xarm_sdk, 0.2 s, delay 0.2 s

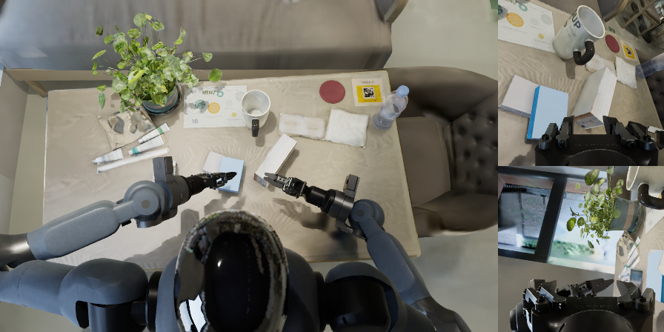R 322 -69 193, 37 93 5, 16 -1 -99, 88. L 340 35 150, 41 -62 -67, -15 -77 62, 43. Camera 6 -15 1267, 31 -1 -95, 0 -100 1
right.set_servo_cartesian([322.4, -68.6, 192.8, -87.1, -8.7, -22.1])
right.set_gripper_position(722)
left.set_servo_cartesian([340.3, 35.5, 150.4, 137.2, -24.2, 9.9])
left.set_gripper_position(354)

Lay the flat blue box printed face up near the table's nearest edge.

right.set_servo_cartesian([322.4, -68.8, 192.6, -87.2, -8.7, -22.1])
right.set_gripper_position(719)
left.set_servo_cartesian([340.9, 38.3, 123.9, 156.7, -22.1, 0.0])
left.set_gripper_position(725)
